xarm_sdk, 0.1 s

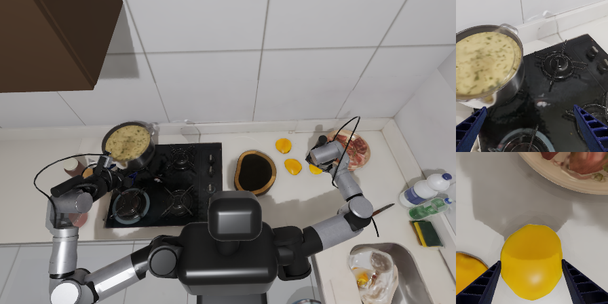R 440 -486 50, 30 -22 -93, -59 -81 0, 71. L 346 423 282, 75 -29 -59, -37 -93 -2, 103. Camera -128 -6 1214, 50 -1 -86, -3 -100 -1
right.set_servo_cartesian([439.7, -486.0, 50.5, 180.0, -21.5, -36.2])
right.set_gripper_position(583)
left.set_servo_cartesian([345.5, 423.4, 281.9, -177.7, -53.7, -23.8])
left.set_gripper_position(850)

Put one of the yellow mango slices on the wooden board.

right.set_servo_cartesian([440.1, -456.3, 88.0, 180.3, -22.2, -33.1])
right.set_gripper_position(575)
